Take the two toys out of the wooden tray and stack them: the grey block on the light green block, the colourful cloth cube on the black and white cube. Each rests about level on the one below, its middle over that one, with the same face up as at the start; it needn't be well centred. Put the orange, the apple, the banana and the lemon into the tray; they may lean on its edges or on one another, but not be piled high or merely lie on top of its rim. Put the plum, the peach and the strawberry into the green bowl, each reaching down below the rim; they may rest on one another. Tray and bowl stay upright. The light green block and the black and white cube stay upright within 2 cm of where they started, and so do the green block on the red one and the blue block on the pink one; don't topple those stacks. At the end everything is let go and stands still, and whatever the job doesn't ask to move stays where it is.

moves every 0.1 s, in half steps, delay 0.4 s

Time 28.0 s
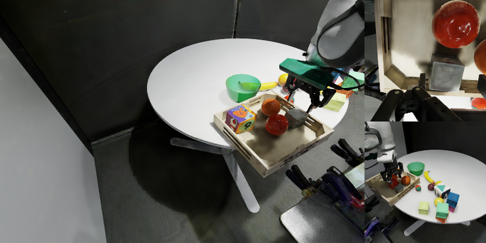C545 R593615371499600500454500589072e619462300

R513510514501510497500
R508510512501508497500
R505510511501506497500
R505510511
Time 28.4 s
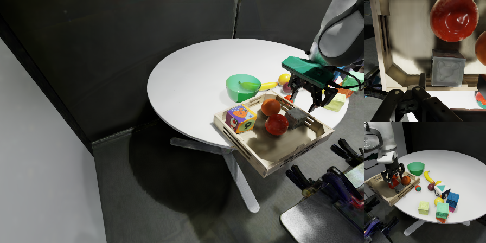C545 R595615372499600500459500591072e619462300

R505510511
R505510511
R503508510
R499506512
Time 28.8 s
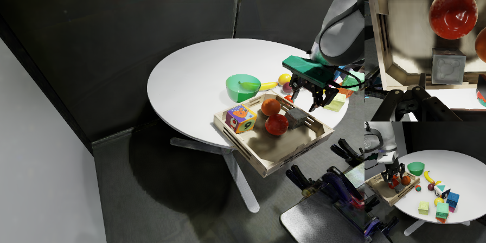C545 R595615372499600500460500592072e619462300

R496504511
R495502507
R497500504
hold
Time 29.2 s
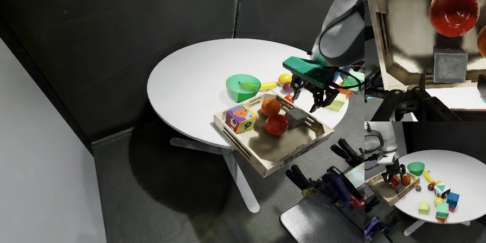C545 R597616372500600500463500593072e619462301

hold
hold
hold
hold
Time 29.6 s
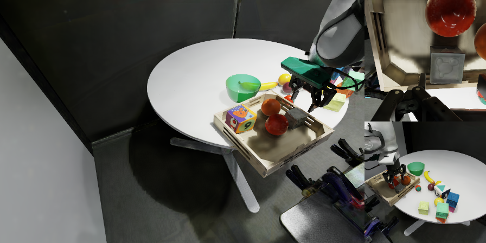C545 R596616373500600500463500593072e618463302

hold
R502514499
R502528499
R502548499
R501560497
R502558499
